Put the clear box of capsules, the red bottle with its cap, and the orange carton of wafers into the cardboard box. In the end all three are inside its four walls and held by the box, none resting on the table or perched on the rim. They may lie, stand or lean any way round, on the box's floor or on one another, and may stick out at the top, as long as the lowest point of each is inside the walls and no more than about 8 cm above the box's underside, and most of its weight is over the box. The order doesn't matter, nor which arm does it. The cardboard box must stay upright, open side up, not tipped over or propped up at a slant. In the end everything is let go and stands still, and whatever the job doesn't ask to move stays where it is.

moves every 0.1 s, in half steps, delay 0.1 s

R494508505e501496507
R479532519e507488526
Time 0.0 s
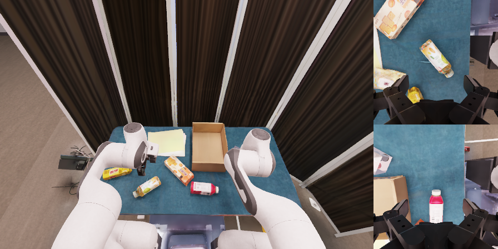C550 R573714346499600499493499400085e565630230 L449717353498600497494497400085e442631237

R454566536500502497500e511476554
R430600547e513468583
R411618542502502496500e509468600
R402628529e503474608
R396634510e494482613
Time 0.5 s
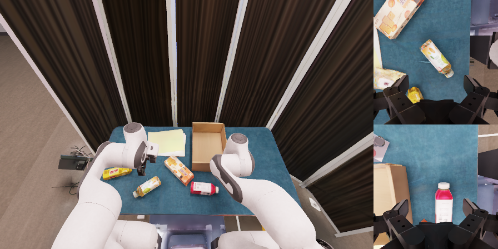C550 R553743354502600500492500400085e566625250 L449717353498600497494497400085e442631237

R397632493e484490614
R406620479e479498605
R421598472501502504500e477504585
R442572471e478506563
R467542481e487504536
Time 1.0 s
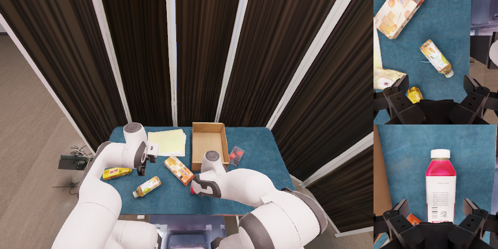C550 R533769348500600500492500400085e563623270 L449717353498600497494497400085e442631237

R486514494e495502512
hold
R503498503
hold
hold
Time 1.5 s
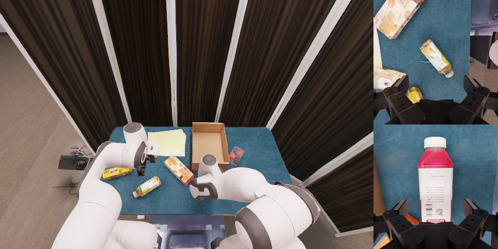C550 R531770348500600500491500400085e561624275 L449717353498600497494497400085e442631237

hold
R501516499
R503530497500502500500
R501552499
R500560500
R499552501500500500491
R498540504500500500491
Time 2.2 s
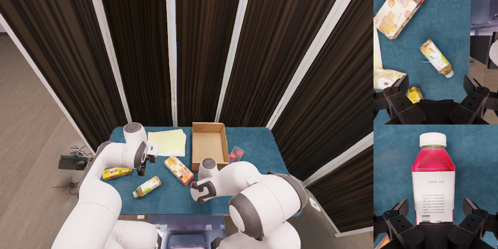C550 R532782347500600499491499400079e559626285 L449717353498600497494497400085e442631237

R498518504501502499460
R499508501503502500460
R497502500501500501460
R499502499500500500460
R499482499500500500460
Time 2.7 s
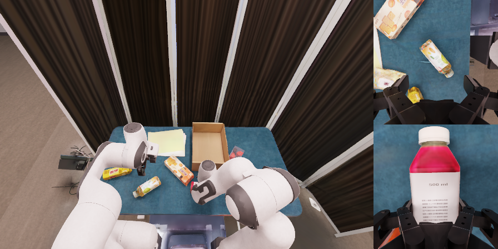C550 R532783347500600500490500400059e559627286 L449717353498600497494497400085e442631237

R499460499500500500460
R499416501500500500460
R499388499
R499376499
R497380497
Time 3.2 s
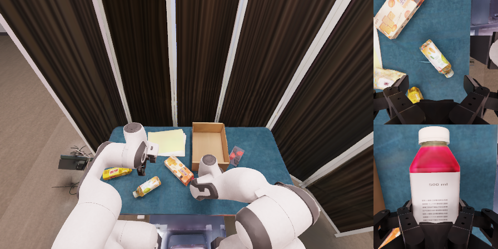C550 R532763348501600500490500400059e563624269 L449717353498600497494497400085e442631237

R496400498
R497412500
R497456500
R497486500
R497506500
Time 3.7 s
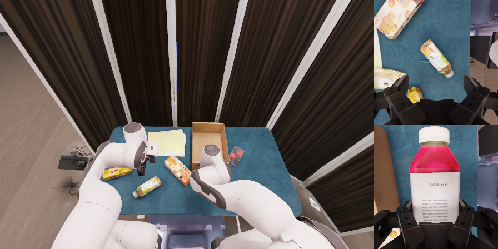C550 R532747347501600499490500400059e567624251 L449717353498600497494497400085e442631237

R497500503
R496494504
R496494501
R497498500
hold
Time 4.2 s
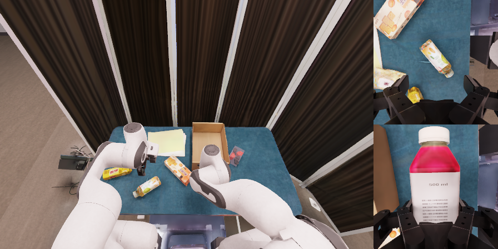C550 R532746347501600500490500400059e567623253 L449717353498600497494497400085e442631237

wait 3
R503500516500492500490
R508500533500484500490
R516502553500476500490
R519504561500472500490
R521502565500470500490
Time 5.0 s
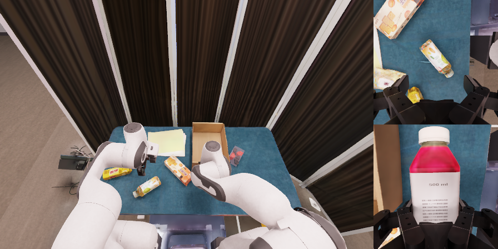C550 R534746356500600500507500400059e566623259 L449717353498600497494497400085e442631237

R519500566500468500490
R519502569499468499490
R521504568499468499490
R521502568499468499490
R521500568500468500490
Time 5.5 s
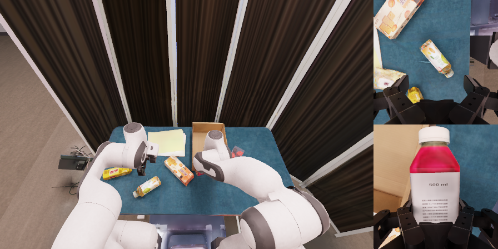C550 R539747374500600500539500408059e564624275 L449717353498600497494497400085e442631237

R522500566499468499490
R522504566499466499490
R521504568499466499490
R521502568500468500490
R521502568499468501490
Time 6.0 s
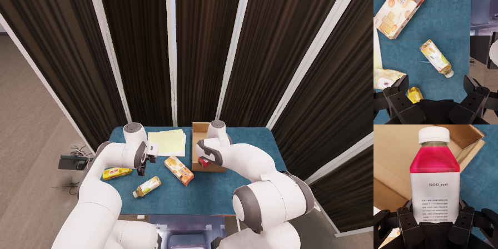C550 R544747390500600501563500422059e563627287 L449717353498600497494497400085e442631237

R521502568499468501490
R521502568497468500490
R519502566499468499490
R519502566499468499490
R521502568500468500490
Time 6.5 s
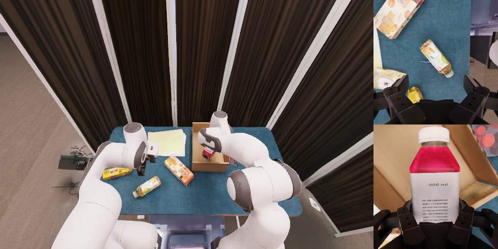C550 R549747407500600500584500445059e563632300 L449717353498600497494497400085e442631237

R521504568500466500490
R519502566500466500490
R518502565497468500490
R519502566497468500490
R522502569499468499490
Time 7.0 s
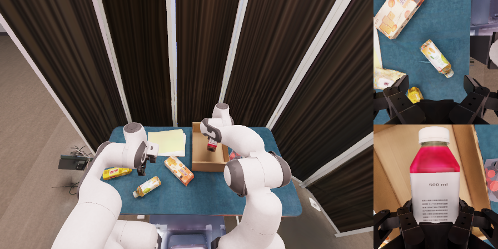C550 R554747423500600500596500473059e564640312 L449717353498600497494497400085e442631237

R521504568499468499490
R518512562497468500490
R515520562499470501490
R514546539500484500490
R508564517500494500490
